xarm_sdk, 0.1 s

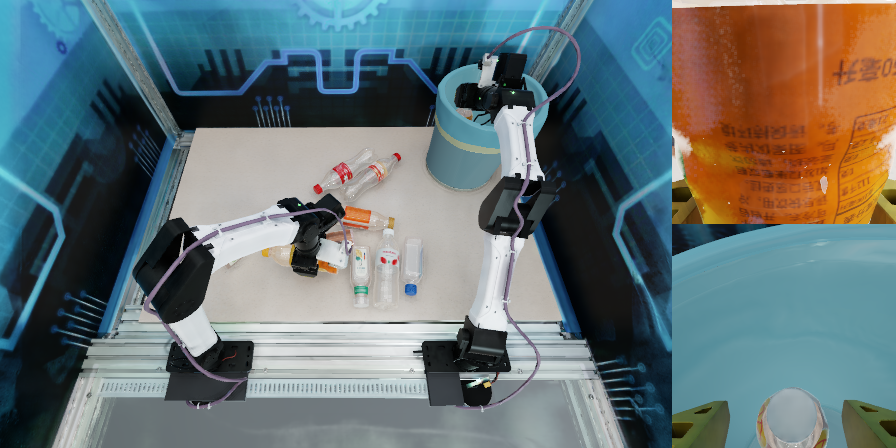R 657 -380 238, 82 0 -57, -2 -100 -4, 54. L 234 70 69, 10 -2 -99, -98 17 -11, 54. Camera -116 0 852, 50 0 -86, 0 -100 -1
right.set_servo_cartesian([657.1, -379.9, 238.3, -176.1, -55.4, -4.4])
right.set_gripper_position(490)
left.set_servo_cartesian([234.1, 69.8, 68.8, -173.9, 0.0, -100.1])
left.set_gripper_position(496)

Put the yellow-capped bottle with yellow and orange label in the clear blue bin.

right.set_servo_cartesian([598.6, -370.6, 315.9, -157.4, -53.6, -24.6])
right.set_gripper_position(493)
left.set_servo_cartesian([301.8, 37.7, 133.9, -158.4, -10.8, -80.9])
left.set_gripper_position(121)
